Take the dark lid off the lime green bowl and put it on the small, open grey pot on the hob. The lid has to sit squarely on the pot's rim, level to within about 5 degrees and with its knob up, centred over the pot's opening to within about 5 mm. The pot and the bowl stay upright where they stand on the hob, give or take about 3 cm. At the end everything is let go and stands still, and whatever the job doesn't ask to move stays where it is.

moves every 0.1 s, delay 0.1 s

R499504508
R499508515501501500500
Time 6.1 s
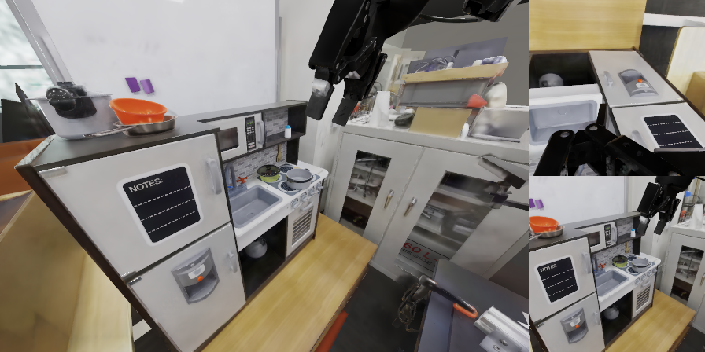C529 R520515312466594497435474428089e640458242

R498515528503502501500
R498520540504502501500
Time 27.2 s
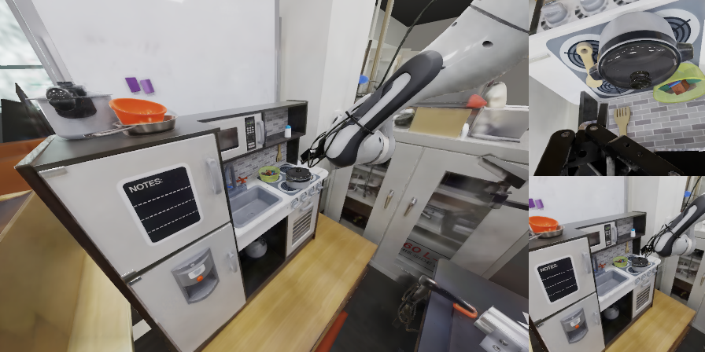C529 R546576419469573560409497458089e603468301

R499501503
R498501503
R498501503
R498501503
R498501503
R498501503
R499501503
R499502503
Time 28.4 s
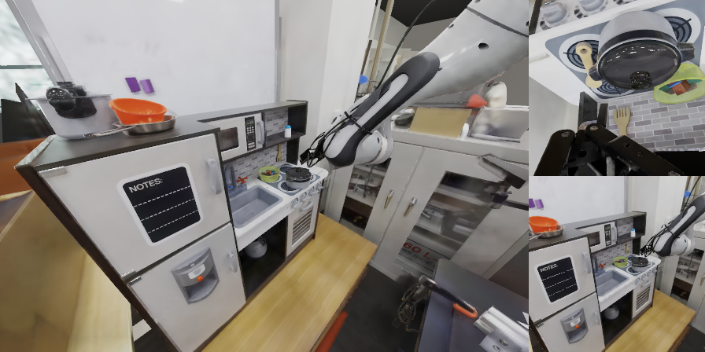C529 R545577420469574560409496458089e603468302

hold
hold
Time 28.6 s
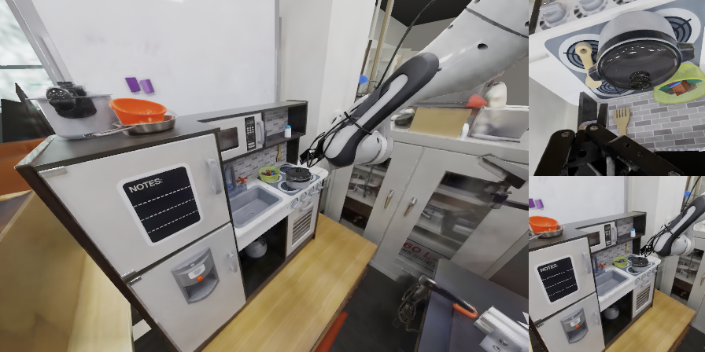C529 R545577420469574560409496458089e603468302

hold
hold
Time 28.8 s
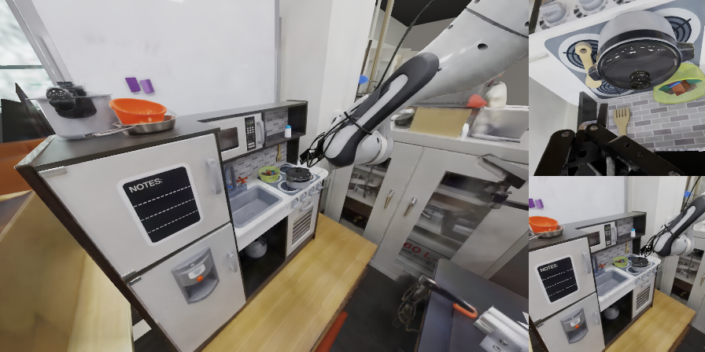C529 R545577420469574560410497458089e603468302

hold
hold
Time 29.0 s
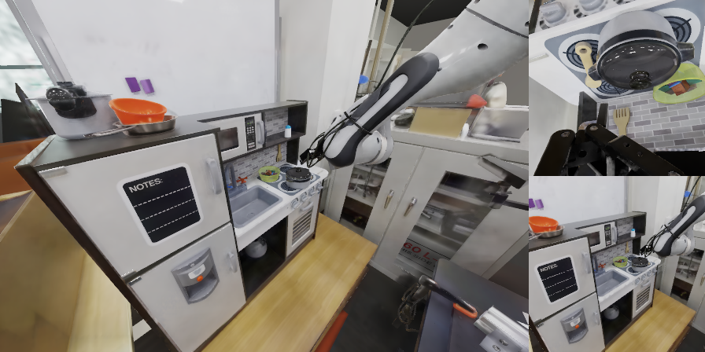C529 R545577420469574560410497458089e603468302

hold
hold
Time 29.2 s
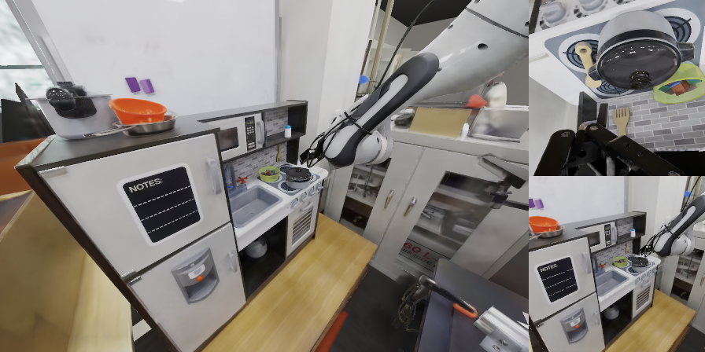C529 R545577420469574560410497458089e603468302

hold
hold
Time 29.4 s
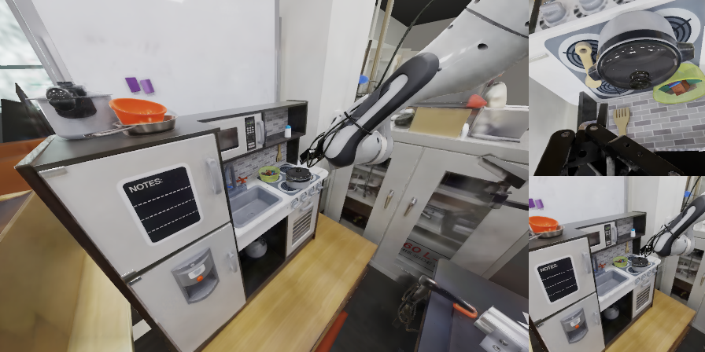C529 R545577420469574560410497458089e603468302

hold
hold
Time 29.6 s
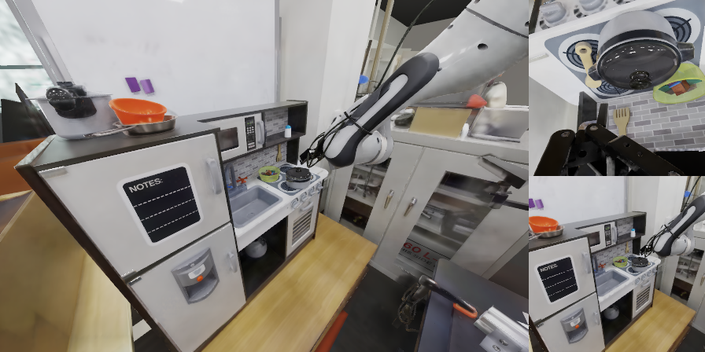C529 R545577420469574560410497458089e603468302

done
